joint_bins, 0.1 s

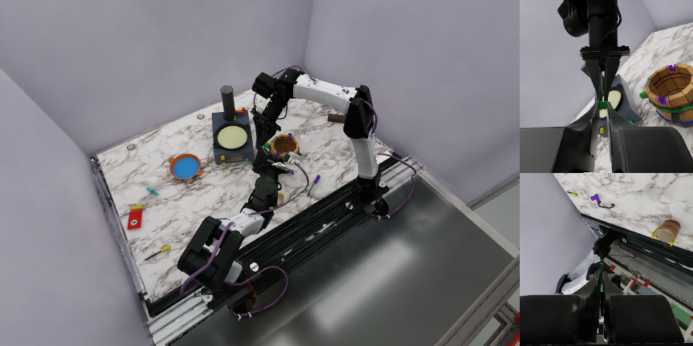R joints 27 116 112 -72 -45 49, 303 6 220, -17 72 -68, -36 -69 -63, 3. L joints -64 77 27 62 -26 46, 260 12 238, 79 -59 18, -36 -68 -64, 10. Camera -183 311 940, 45 -29 -85, -54 -84 0

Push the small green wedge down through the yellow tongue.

128 128 127 129 128 128 52 128 128 128 128 128 128 0
